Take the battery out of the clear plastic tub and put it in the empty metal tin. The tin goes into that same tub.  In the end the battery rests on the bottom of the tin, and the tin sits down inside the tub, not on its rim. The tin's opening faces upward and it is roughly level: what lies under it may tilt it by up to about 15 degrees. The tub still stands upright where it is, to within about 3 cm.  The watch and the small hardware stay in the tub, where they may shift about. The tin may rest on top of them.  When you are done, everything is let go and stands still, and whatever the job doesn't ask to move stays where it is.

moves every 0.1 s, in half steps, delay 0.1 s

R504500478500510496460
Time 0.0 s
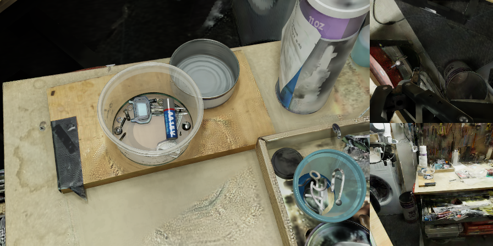C562 R474607396479598502540507592088e380508435

R510502455501518494460
R517502427501530490460
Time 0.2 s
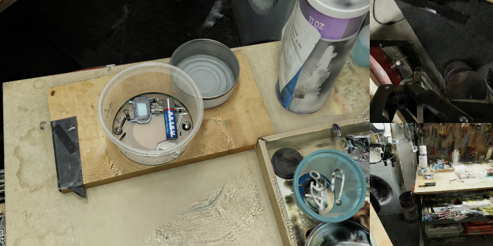C562 R474607395480598502541507591081e380508435

R522504408501538486460
R523504420501534488460
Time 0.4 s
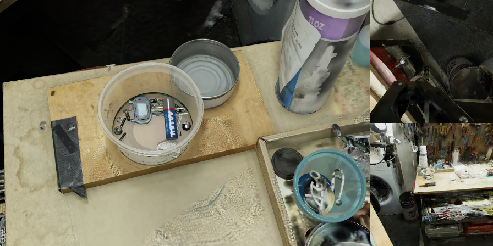C562 R475607390482598503546506588062e380508434

R525504420503536486465
R529504420503538486474
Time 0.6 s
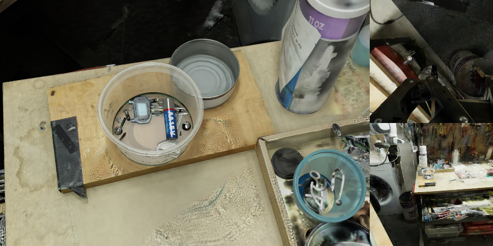C562 R475608383485599504554505584043e382508432

R528502434503532488483
R529502426503534486493
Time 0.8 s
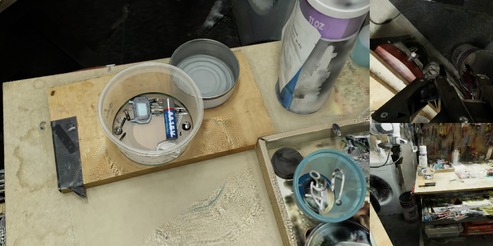C562 R477608378488599505560503580025e383508431

R531502419503538486500
R528500430503534488500
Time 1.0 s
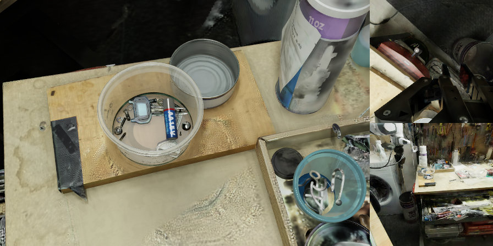C562 R478608373492599506566501575021e385508429

R527502422503536486500
R530502416503538486500
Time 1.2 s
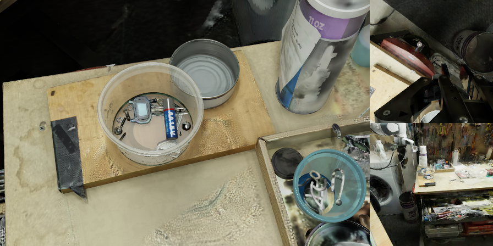C562 R479608367495600507572499569022e386508427

R527502428503532488500
R527502420503534488500
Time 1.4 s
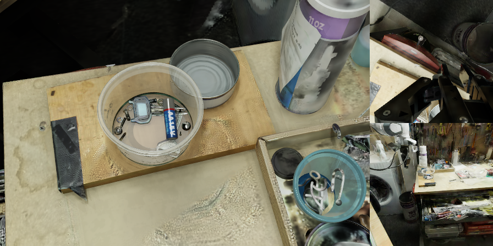C562 R480609362499600507577496563022e388508425

R530502414503538486500
R527502426503532488500
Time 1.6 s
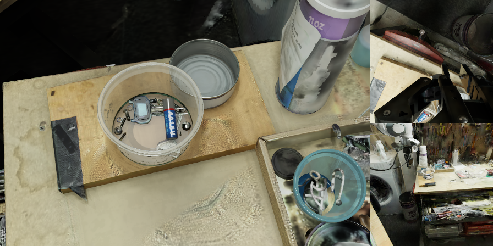C562 R481609356502600508582494557022e389508423

R527502420503534486500
R530504414503538486500
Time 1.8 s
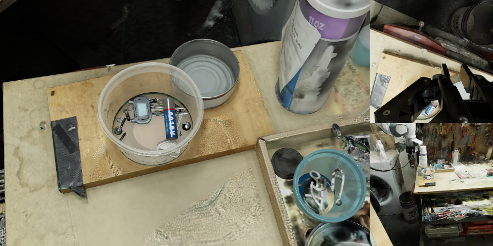C562 R483609349506599508587491549022e391509420

R527502426501534488500
R527504418501536488500
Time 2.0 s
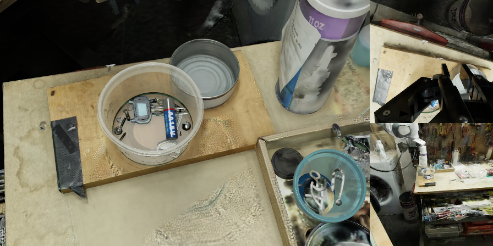C562 R484609345509599507589488543022e393509418

R528504416503536486500
R525502424503532488500
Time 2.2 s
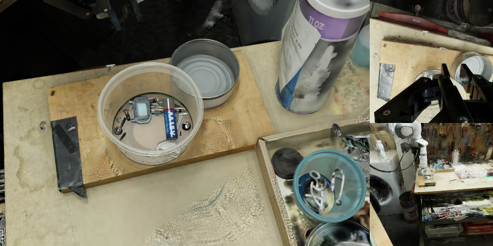C562 R485609340512599506592486536022e394510416

R523502426503530488500
R522502432503528490500
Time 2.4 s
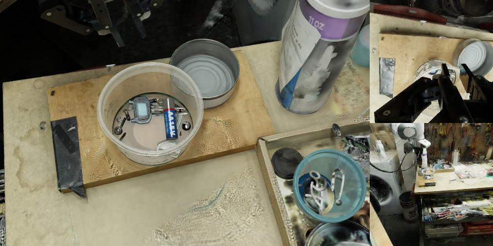C562 R486610335516599506594483529022e396511414

R524502440503526490500
R521502448503524490500
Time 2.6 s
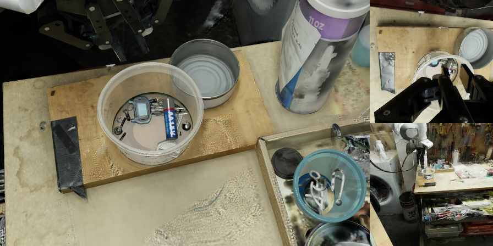C562 R487610330518598505595481524022e397511412

R518502457501520492500
R515502463501516494500
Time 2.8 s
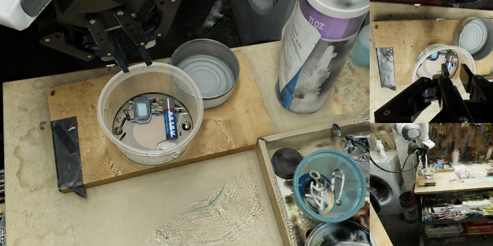C562 R488610327520598504596479519022e398512410

R513500469503514494500
R513500471503514494500
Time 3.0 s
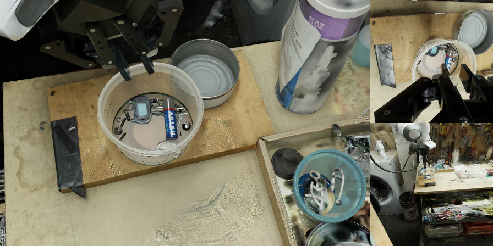C562 R489610325521598503596479516022e398512409

R511500469503514494500
R511500469501514494500
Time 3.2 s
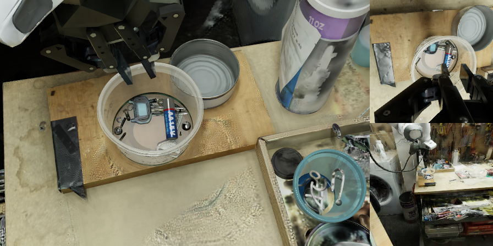C562 R489610323522597503596478514022e399512408

R511502471501512494500
R510502479502510496500
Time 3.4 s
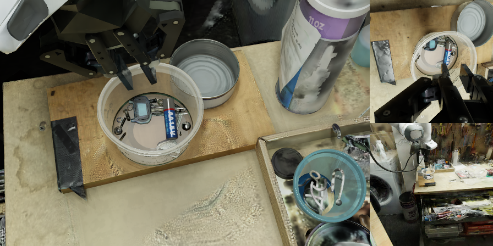C562 R489610322523597503597477512022e399513408

R507502485502508496500
R507500489502506498500
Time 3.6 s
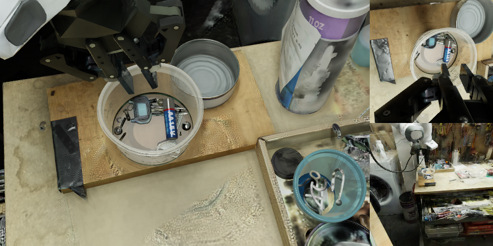C562 R490610321524597502597476510022e400513407

R505500490
R505500490
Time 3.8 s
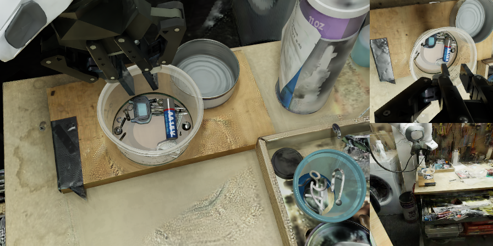C562 R490610321524597502597476510022e400513407

R505500492
R505500492
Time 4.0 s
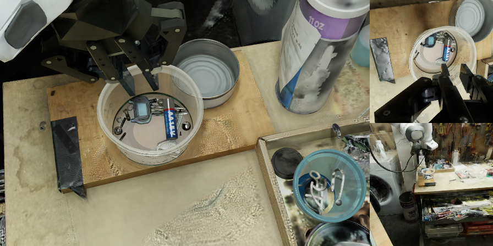C562 R490610320524597502597476509022e400513407

R503500494
hold
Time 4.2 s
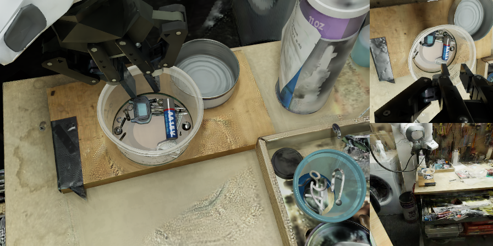C562 R490610320524597502597476508022e400513407

hold
hold
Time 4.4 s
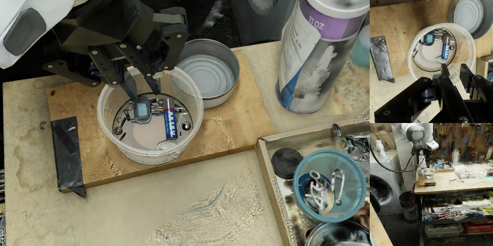C562 R491610319524597502597475508022e400513406

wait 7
R508528505500504498500
R515558507500508498500
R516558505500506498500
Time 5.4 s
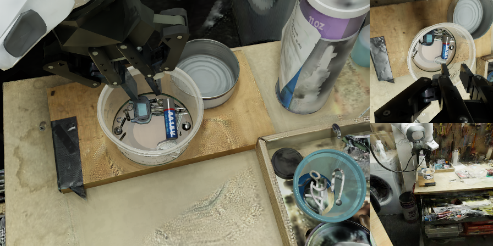C562 R491611319525597503597475507022e401514406

R520572506498506498500
R522572506498504498500
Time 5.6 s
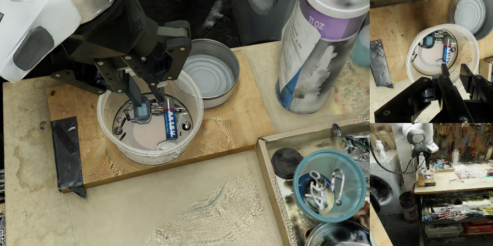C562 R492615319525597503597475505022e402514405

R522570506496504498500
R520564506496504498500
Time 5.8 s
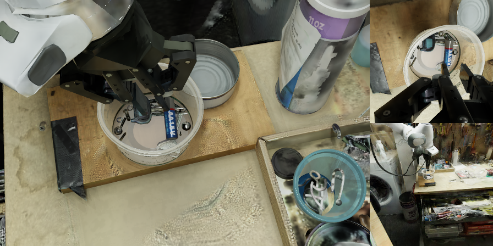C562 R493620319525597503597475504022e404516403

R516550505
R513540507
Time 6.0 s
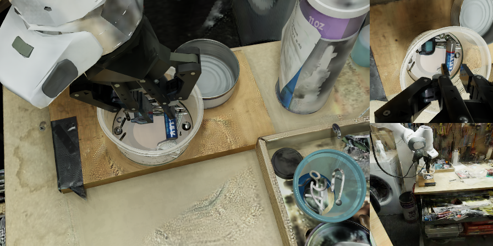C562 R495626319525597503597475503022e406517401

R512532505
R509528507
